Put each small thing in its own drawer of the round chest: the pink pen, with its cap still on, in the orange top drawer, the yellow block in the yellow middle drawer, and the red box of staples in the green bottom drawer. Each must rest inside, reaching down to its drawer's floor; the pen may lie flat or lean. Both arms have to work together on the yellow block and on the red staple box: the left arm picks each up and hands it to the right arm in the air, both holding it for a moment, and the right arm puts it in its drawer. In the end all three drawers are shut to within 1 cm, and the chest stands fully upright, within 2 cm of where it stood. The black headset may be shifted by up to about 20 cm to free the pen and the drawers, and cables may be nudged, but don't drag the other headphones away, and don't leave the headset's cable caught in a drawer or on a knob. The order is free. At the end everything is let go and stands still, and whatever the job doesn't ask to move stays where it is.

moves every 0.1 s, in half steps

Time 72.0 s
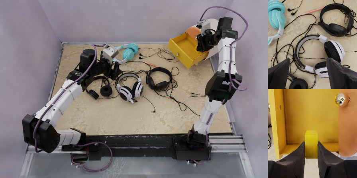C561 R600688423470573561585491552019 L482678380566542563570498428063

R490520526504494493490 L484506507499492506500
R488520521503494495490 L487504507500494504500
R488520521503494495490 L491500504
R487524520500494496490 L496500503
R485526519
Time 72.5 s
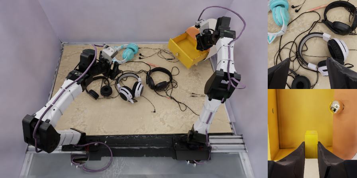C561 R601690427473573563583484554019 L480679381562544565572500431063

R483520514
R483512509
R485508506
R484506505
R484506505
R484506505
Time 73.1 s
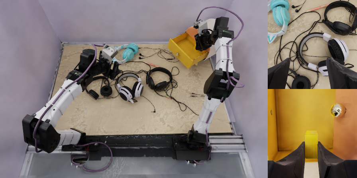C561 R600691428473573562582484555019 L480679381562544565572500431063

R489506503
R495506502
R500504500
hold
hold
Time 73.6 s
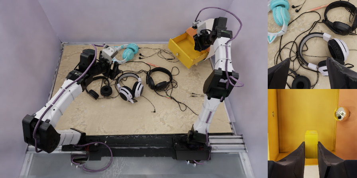C561 R599692429473574562582484555020 L480679381562544565572500431063

hold
R492518507498500499490
R485538515497500498490
R482560520493500496490
R480580519490500494490
R490590510485504494490
R498590503483506493490
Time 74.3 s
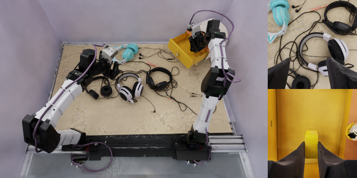C561 R596701433472575560580484558020 L480679381562544565572500431063

R504572500488506493490
R505558498491506495490
R503542495493506496490
R503532495495504497490
R501524494497504498490
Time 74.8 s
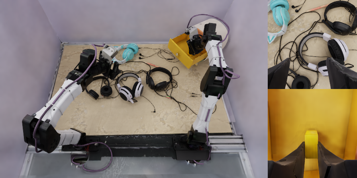C561 R596708434475577558580483557020 L480679381562544565572500431063

R500522491494504499490
R500520491494504499514
R500520488494504499513
R501520487494504499512
R500516488494504499500
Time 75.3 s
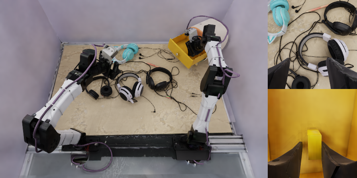C561 R596711433475578557581484557031 L480678381562544565572500431063

R499504493
R499492497
R499492497
R501454494509500505500
R502414488516498509500
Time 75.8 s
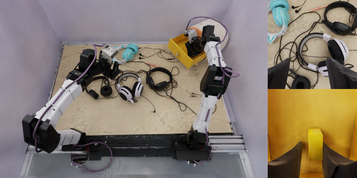C561 R596711432476579557582484556031 L480678381562544565572500431063

R503378483523498513500
R500348479530498517500
R494356474528506516500
R487380470526514515500
R468428464522526510500
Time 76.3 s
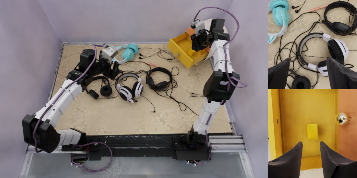C561 R596690428475568569585481549031 L480678381562544565572500431063

R458462465520536504500
R448476471522546498500
R448468483528552495500
R459462487531560494500
R471458486532564492500
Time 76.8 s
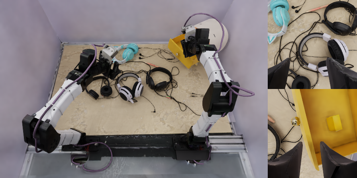C561 R581690418492564576593477528031 L480678381562544565572500431063

R480464487532568492500
R484472484531568494500
R492488482529568493500
R496498482529570493500
R506510485529570493500
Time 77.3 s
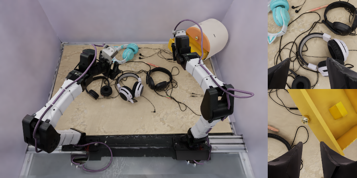C561 R572691413522555581595470495031 L480678381562544565572500431063

R510518487531570494500
R516532493529570493500
R517550494525570491500
R524560497523566492500
R531558497521562491500
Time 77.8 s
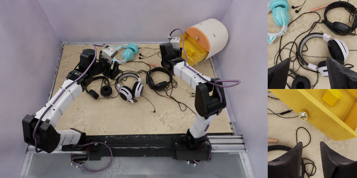C561 R570699412550544574586470460031 L480678381562544565572500431063

R545542505520554493500
R553528511518548492500
R564512524517538494500
R574498536515532494500
R588488547515528494500
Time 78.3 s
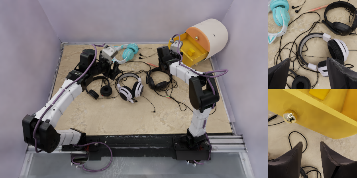C561 R578707414566539565575471441031 L480678381562544565572500431063

R593484551512524495500
R590488552510520494500
R588492551507516492500
R589494554504514493500
R589494554502512492500
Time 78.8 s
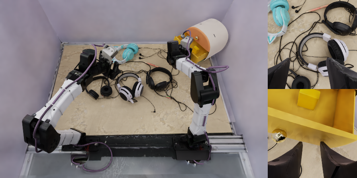C561 R593707422573535559568474431031 L480678381562544565572500431063

R588494556501510494500
R586496555501508494500
R582496550500508496500
R578496548500506496500
R568498542
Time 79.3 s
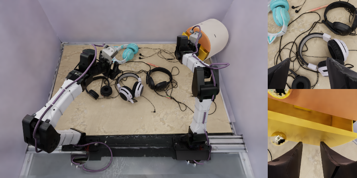C561 R607707431577533554563474427031 L480678381562544565572500431063

R559498537
R550498534
R546498532
R530496524
R516494513
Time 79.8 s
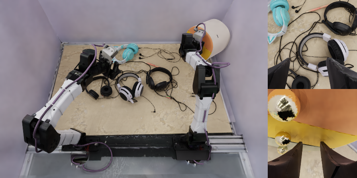C561 R613707434577533554563474427031 L480678381562544565572500431063

R487486495502502497500
R462476481
R455472475
R444446473512498500500
R446418477521498503500
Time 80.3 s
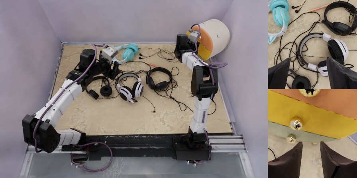C561 R604706433575533558566475429031 L480678381562544565572500431063

R462384490536496506509
R468362508546494507509
R490392517540496506509
R503430523529496505500
R512466523517496503500
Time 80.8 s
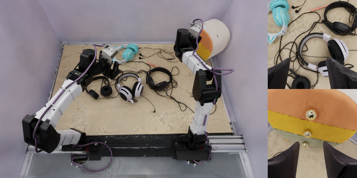C561 R598689435571524566569492428042 L480678381562544565572500431063

R517480523511498501500
R517480523508498502500
R523482524509498500500
R524482527509498500500
R522488526507500499500
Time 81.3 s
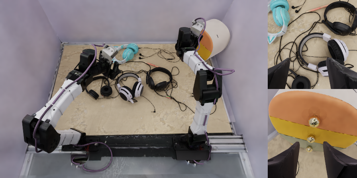C561 R599687437569522569571497430042 L480678381562544565572500431063

R518492521
R513494518
R513494514
R514494512
R514494512
R514494512
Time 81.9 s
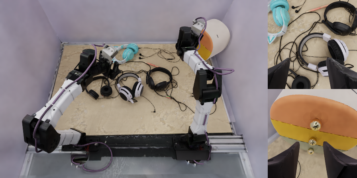C561 R600686438569521569571498430042 L480678381562544565572500431063

R513496510
R508498507
R503498502
hold
hold
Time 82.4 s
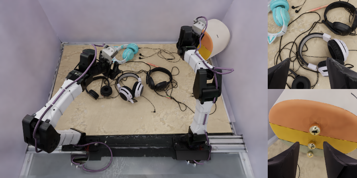C561 R601686439570520569571498429042 L480678381562544565572500431063

hold
hold
R515498510
R530498519
R541500525499500502495
R548506524497500501495
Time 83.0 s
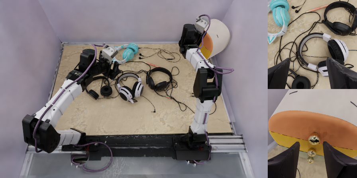C561 R605684442570519569570499429041 L480678381562544565572500431063

R531510515
R510512506494498499500
R503514499494498499500
R504514497494498499500
R503512499496500500463
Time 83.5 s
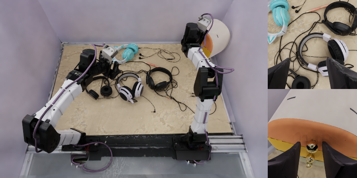C561 R608684444569519570571499429031 L480678381562544565572500431063

R504514497495500502463
R504512497496500500477
R501512498495500502480
R501512498495500502480
R501512498496500500480
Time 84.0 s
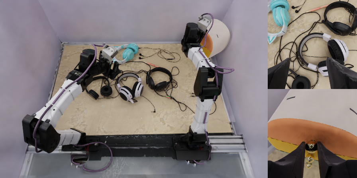C561 R608684444569519569571499429021 L480678381562544565572500431063

R491512491
R481512485
R458512472
R437512461
R420514446
R409514441
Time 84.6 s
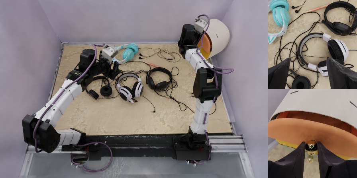C561 R602684441569518570571498430021 L480678381562544565572500431063

R408514440
R410514439
R413514438
R417512435500504504490
R426508436500506504490
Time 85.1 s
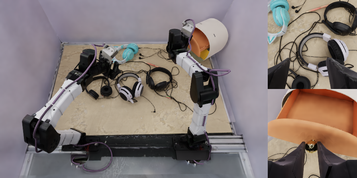C561 R585685433568519571572496431021 L480678381562544565572500431063

R432506437500506504490
R454506451500506504490
R473506462501506503490
R490504472501504503490
R496504475
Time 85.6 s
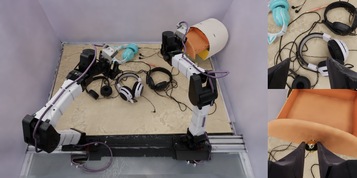C561 R578685430569519570572496431021 L480678381562544565572500431063

R496506475
R495506476
R497504480501506503522
R503502486500506500522
R508502490500506500521
